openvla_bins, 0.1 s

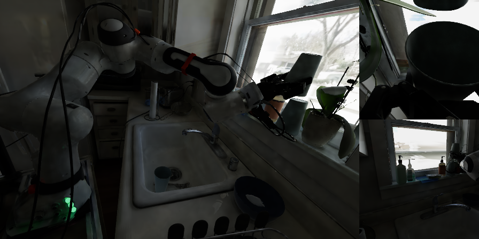R 417 -148 501, 91 -39 -14, -10 -54 84, 77. Camera 506, 11 -90 -42

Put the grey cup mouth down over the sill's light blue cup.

132 129 129 126 128 129 109
